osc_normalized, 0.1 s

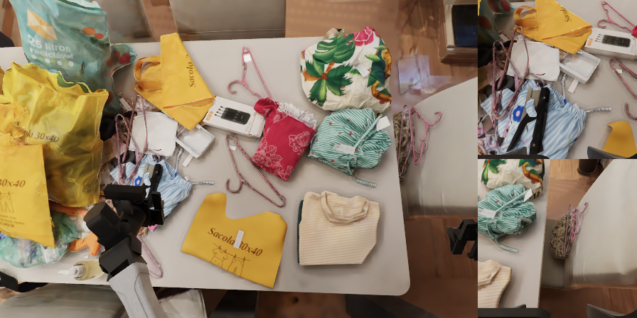R 336 -296 223, 71 1 -70, 3 -100 1, 74. L 404 522 186, 73 -2 -68, -5 -100 -2, 74. Camera 319 195 1057, 24 8 -97, 1 -100 -8

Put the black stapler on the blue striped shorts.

[0.000, 0.000, 0.000, 0.000, 0.000, 0.000, -0.99, 0.000, 0.000, 0.000, -0.005, -0.005, 0.001, -1.00]
